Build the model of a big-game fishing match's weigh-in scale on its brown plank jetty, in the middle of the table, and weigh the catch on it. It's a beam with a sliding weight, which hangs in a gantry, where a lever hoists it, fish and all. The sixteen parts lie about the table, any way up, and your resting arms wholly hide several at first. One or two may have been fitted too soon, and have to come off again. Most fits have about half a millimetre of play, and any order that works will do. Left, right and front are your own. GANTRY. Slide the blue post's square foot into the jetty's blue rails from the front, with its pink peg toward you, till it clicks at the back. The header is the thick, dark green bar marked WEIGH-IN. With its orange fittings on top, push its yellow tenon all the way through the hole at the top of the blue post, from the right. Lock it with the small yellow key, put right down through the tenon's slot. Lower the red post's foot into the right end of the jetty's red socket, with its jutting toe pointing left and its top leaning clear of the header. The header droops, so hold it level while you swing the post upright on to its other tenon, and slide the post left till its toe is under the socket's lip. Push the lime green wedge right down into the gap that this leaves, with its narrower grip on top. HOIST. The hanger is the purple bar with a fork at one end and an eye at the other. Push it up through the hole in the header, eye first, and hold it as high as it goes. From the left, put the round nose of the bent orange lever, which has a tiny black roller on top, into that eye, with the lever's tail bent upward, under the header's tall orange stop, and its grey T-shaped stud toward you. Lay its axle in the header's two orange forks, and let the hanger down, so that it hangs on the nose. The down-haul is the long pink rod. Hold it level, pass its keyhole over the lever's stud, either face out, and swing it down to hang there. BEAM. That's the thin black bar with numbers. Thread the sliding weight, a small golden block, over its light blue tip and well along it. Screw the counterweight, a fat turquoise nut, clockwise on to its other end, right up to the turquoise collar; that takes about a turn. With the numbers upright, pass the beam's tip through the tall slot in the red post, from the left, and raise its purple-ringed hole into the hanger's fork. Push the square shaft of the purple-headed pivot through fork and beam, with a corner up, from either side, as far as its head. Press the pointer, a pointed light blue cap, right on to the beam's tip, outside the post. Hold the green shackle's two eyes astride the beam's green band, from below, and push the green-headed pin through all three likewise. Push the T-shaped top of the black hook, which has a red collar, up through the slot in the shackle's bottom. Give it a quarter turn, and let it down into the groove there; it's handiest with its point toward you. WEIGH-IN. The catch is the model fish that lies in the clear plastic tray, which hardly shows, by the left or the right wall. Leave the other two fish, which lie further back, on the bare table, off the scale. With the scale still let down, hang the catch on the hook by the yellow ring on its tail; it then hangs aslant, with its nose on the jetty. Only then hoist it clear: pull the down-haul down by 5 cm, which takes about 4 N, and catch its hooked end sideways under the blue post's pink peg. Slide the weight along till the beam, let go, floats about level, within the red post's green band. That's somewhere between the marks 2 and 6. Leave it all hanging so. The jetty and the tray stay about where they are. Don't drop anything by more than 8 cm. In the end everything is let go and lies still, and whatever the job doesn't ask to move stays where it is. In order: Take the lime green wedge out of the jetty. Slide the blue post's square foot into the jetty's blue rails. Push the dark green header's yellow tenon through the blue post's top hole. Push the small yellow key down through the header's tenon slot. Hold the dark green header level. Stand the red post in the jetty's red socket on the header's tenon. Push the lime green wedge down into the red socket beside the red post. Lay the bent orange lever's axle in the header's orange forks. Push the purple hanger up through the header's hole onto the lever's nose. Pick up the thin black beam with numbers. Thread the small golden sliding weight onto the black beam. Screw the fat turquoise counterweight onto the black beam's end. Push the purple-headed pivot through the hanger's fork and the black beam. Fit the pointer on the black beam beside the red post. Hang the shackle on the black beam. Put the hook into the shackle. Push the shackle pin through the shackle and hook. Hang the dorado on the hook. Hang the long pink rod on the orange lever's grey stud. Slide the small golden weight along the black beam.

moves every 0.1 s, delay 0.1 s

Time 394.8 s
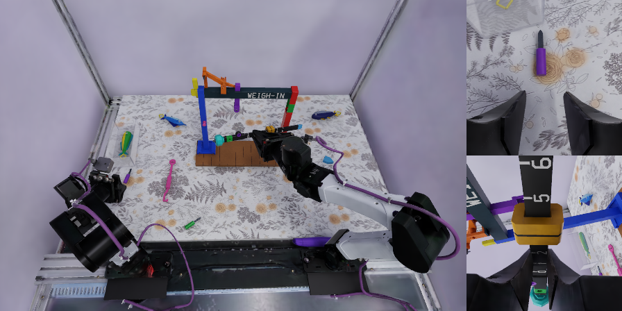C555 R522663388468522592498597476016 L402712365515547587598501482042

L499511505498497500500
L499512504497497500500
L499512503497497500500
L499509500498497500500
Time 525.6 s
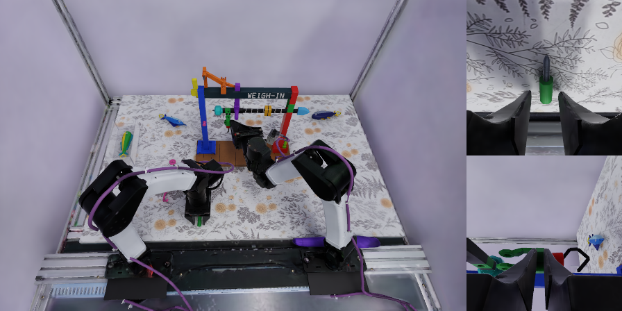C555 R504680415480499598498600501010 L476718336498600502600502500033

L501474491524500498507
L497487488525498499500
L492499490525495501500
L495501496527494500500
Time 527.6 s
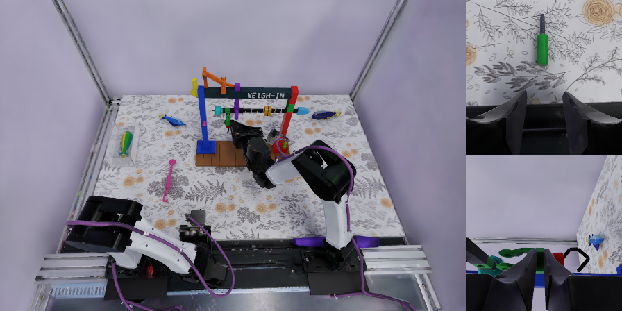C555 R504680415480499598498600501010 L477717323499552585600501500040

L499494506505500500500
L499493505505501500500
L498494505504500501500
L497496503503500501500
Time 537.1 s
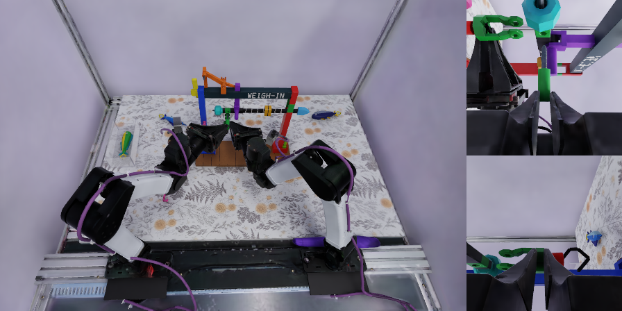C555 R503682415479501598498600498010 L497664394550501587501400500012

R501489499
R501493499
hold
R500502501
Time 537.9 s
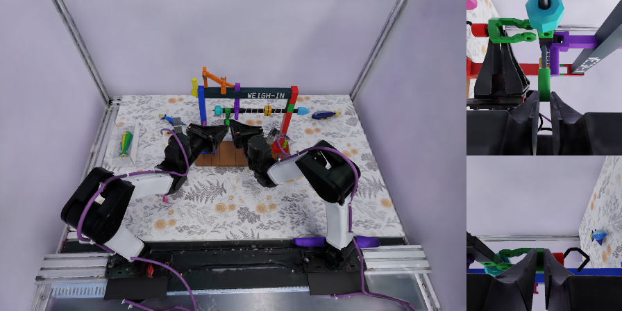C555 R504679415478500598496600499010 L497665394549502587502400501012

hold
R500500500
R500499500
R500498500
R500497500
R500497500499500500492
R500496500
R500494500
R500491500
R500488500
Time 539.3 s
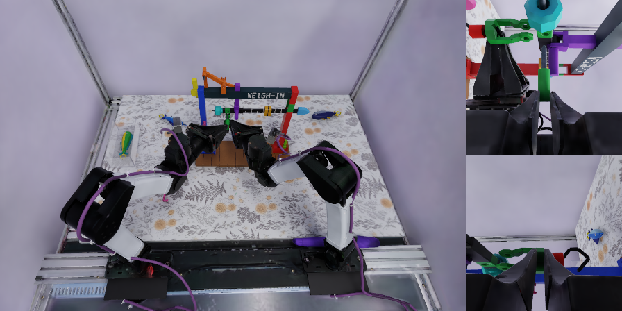C555 R504679414478503598498600497010 L497664394549502587502400501012

R499485501
R499484501
R499483501
R499482501
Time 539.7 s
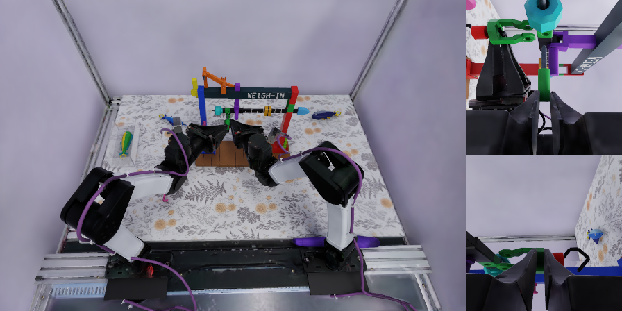C555 R504678414478503598498600496010 L497664394549502587502400501012

R498482502
R498483502
R498484502
R498484502502500502492
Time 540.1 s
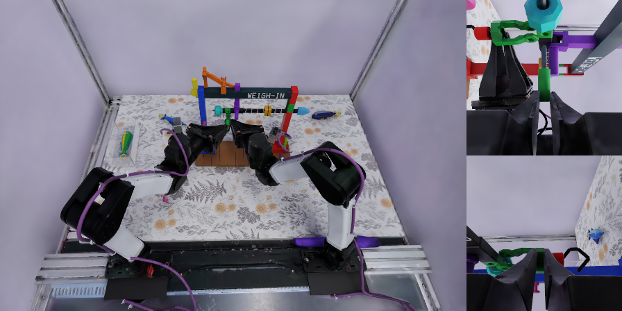C555 R504678414478504597499600495010 L497664394549502587502400501012

R498483502502500503492
R498483502503500503492
R498484502503500503492
R498489502
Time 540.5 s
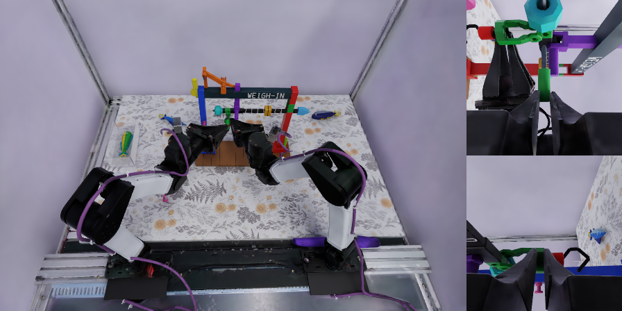C555 R504675414478503598497600496010 L497664394549502587502400501012

R499494501
R500498500
hold
hold
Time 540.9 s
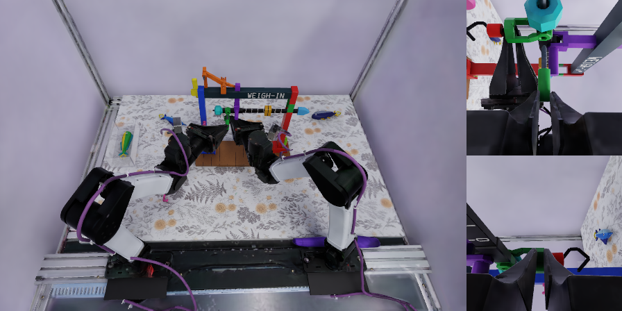C555 R504674415478502598497600497010 L497664394549502587502400501012

R500499500501500499492
R499498499502501499492
hold
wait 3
R500502500
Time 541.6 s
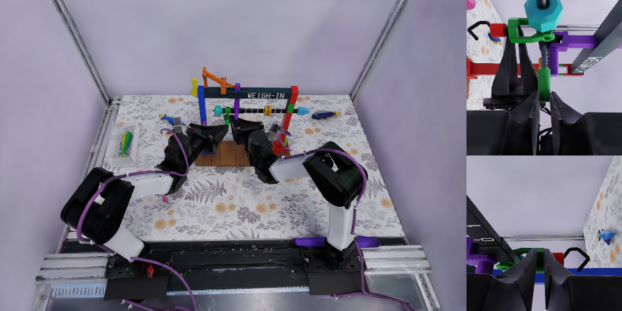C555 R504673415478500598496600499010 L497664394549502587502400501012

R500503501
R500503500
R500503500
R500504500
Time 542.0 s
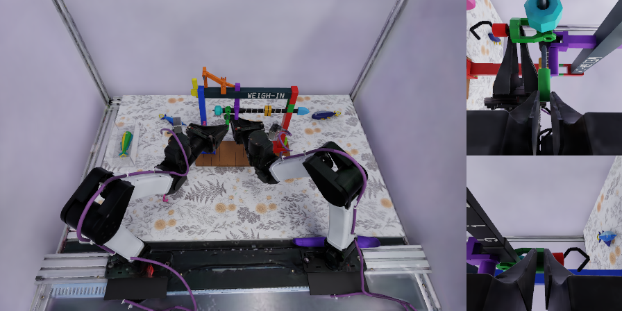C555 R504673415479500598497600500010 L497664394549502587502400501012

R499504500
R499504500
R499504500
R499504500
R499503500
R499503500
R499503500
R499503500
R499503500
R499503500
R499502500
hold
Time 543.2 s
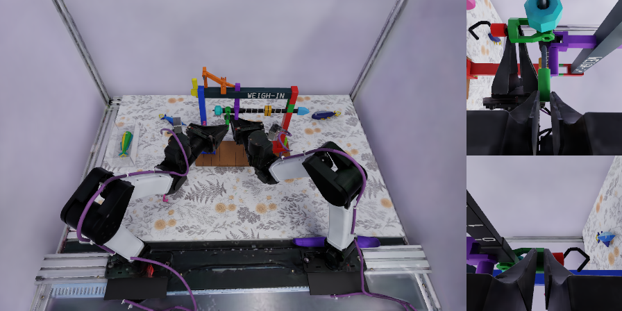C555 R504673415479500598497600499010 L497664394549502587502400501012

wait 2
L500500503
L500499506
L501499508
L502499507
L502498507
L502500507
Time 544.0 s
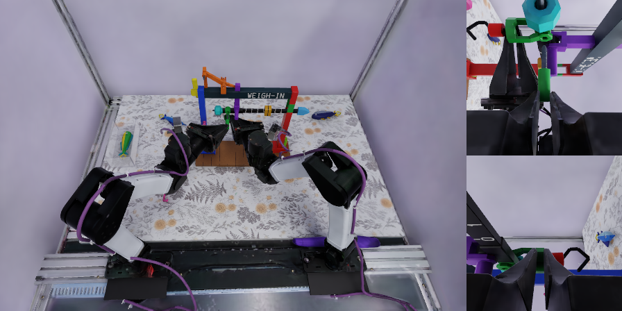C555 R504673415479500598497600499010 L497664394549501587501400500012

L501501507
L501501506
L501501506
L501502506
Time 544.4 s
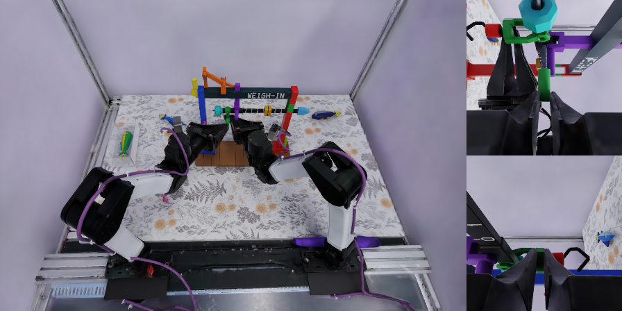C555 R504673415479500598497600499010 L497663395549500587501400500012

L500505504
L500505502
L500504500
L500502500
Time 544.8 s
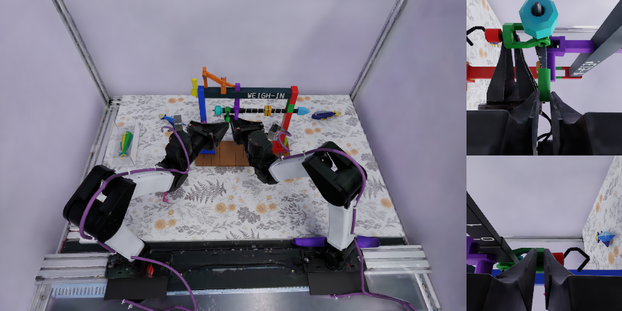C555 R504673415479500598497600499010 L497664396549501587501400500012

hold
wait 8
L499501501500500501490
hold
hold
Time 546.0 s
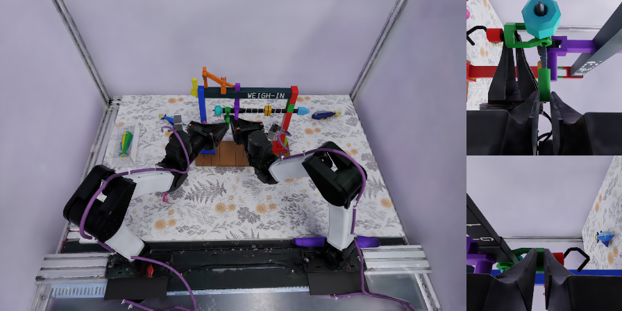C555 R504673415479500598497600499010 L497664396549502587502400501012

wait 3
L500499501
L500499502
L500499503
L500499503
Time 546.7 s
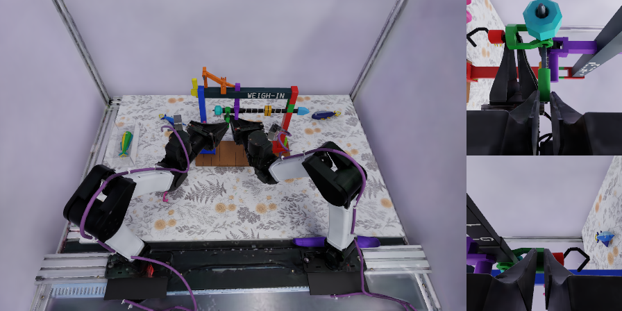C555 R504673415479500598497600499010 L497664397549502587502400501012

L500499503
L500499503499499500490
L500500503
L500500503
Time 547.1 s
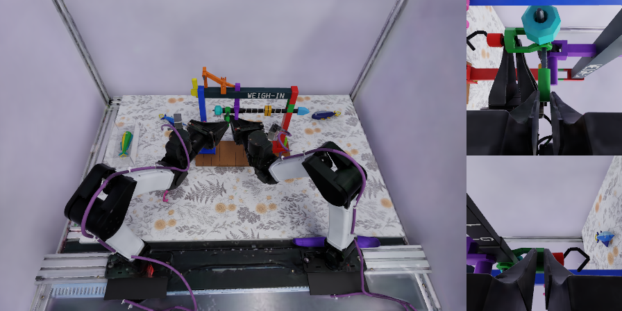C555 R504673415479500598497600499010 L497664397549502587503400501012

L500501503
L500500504
L500500504
L500500504
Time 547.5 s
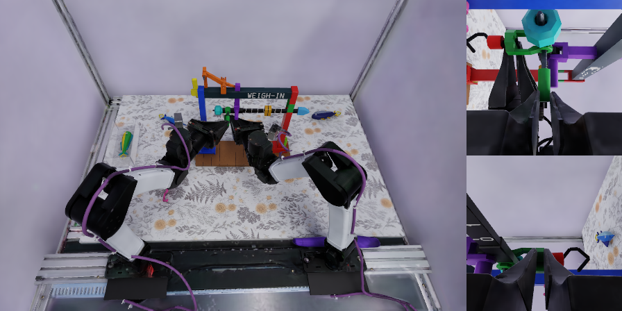C555 R504673415479500598497600499010 L497664398549503587503400502012

L499500503
L499500503
L500499503
L500499504500499499490
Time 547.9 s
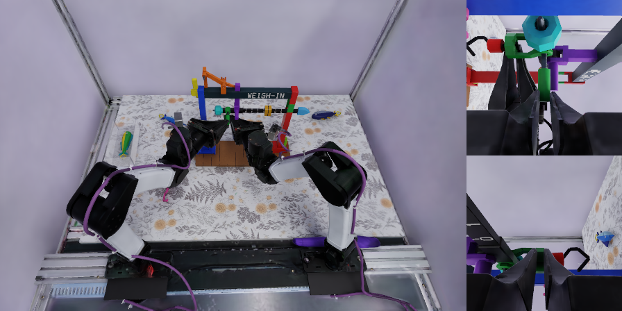C555 R504673415479500598497600499010 L497664399549503587503400502012

L500499504
L500499504
L499499506
L499499508
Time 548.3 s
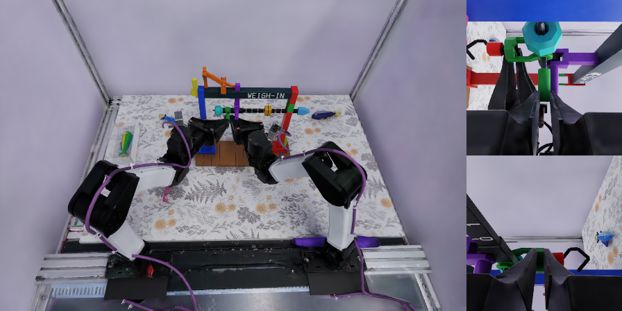C555 R504674415479501598497600499010 L497664401548503587503400502012

L500499507
L500499506
L500499504
L499499503
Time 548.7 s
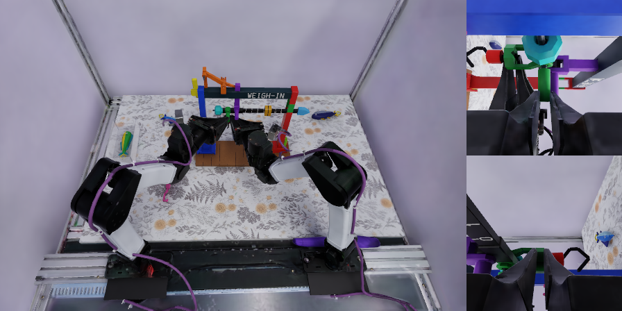C555 R504674415479501598497600499010 L497664403548503588503400502012

L499499503
L499499503
L500499504
L500499503
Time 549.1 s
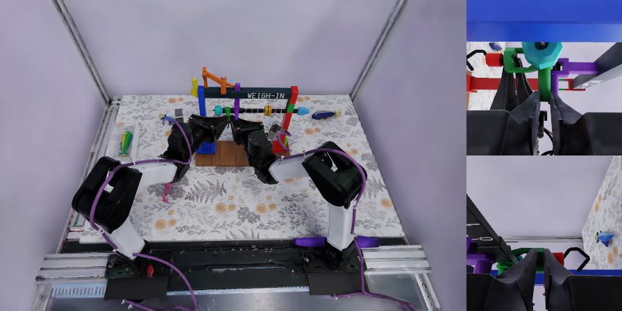C555 R504674415479501598497600499010 L497664403549503587503400502012

L499499502
L499499502
L499499502
L499499502
L499499502
L498499501
L498499501
L499499501
hold
L499499500500500499514
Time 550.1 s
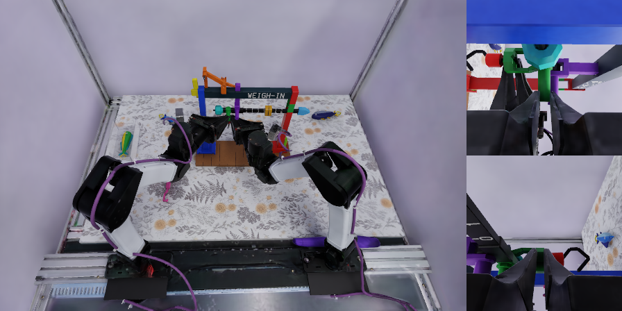C555 R504674415480501598497600499010 L497664404549503587502400502012

L499499500500500499514
L499499500500500499513
L500498499
L502497498
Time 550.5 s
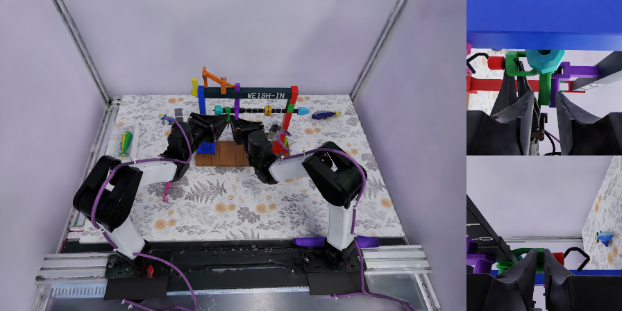C555 R504674415479501598497600499010 L497665404548503587502400503025

L502497498
L502498498
L502498498
L501498498
L501499499
hold
